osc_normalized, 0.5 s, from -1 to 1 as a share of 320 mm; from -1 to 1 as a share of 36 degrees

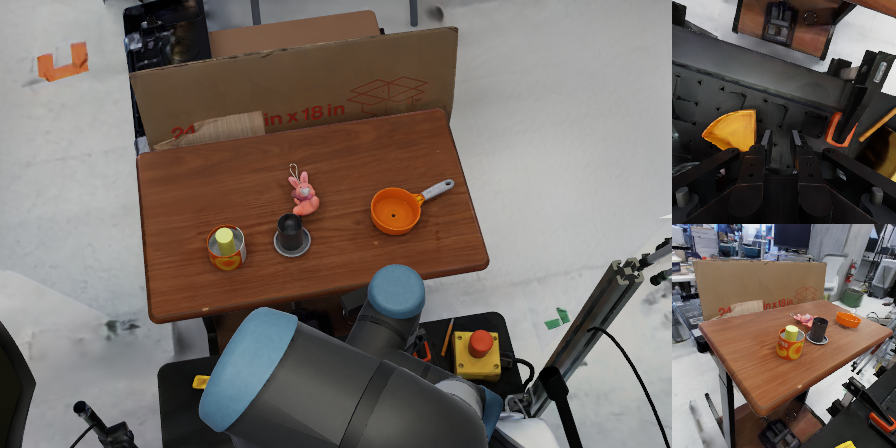R 335 -60 29, -1 0 -100, 32 -95 -1, 20. Camera -124 81 1364, 48 -6 -88, -13 -99 0

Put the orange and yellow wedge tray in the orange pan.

[-0.021, 0.048, 0.033, -0.015, -0.012, -0.016, 0.54]
